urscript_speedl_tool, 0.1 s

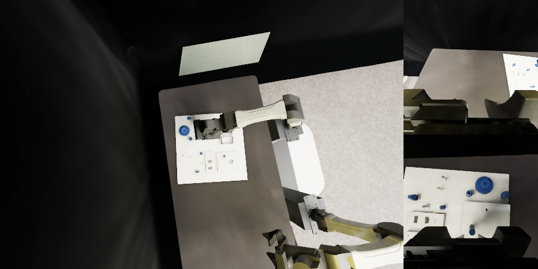R 42 992 166, -40 91 -6, -14 1 99, 34. L 258 835 -322, -73 67 -13, -19 -2 98, 73. Camera 1058, -1 99 16, 100 1 0

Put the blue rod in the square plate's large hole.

speedl(in_tool([0.008, 0.001, 0.006, -0.01, 0.04, 0.01]), a=5) # right
rq_move(137) # right
speedl(in_tool([0.000, 0.000, 0.000, 0.00, 0.00, 0.00]), a=5) # left
rq_move(4) # left
